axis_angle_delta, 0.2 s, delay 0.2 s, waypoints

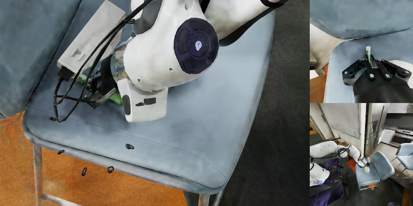R 731 -14 17, 53 -26 -81, -44 -90 0, 16. Camera 580 433 823, 3 -45 -89, -100 -8 0

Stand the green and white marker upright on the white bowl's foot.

position: -2.9 -1.2 8.0; rotation: -0.46 -0.14 -0.87 12.6; gripper: 0.0
